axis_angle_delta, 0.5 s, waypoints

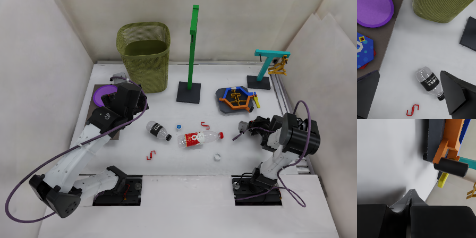R 348 -384 17, 85 19 -49, 49 4 87, 0. L 271 236 263, 83 18 -53, 29 -95 12, 90. Camera -190 44 943, 50 -1 -87, -1 -100 0

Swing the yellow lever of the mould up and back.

right position: 1.1 -0.5 0.0; rotation: -0.52 -0.71 0.47 3.8
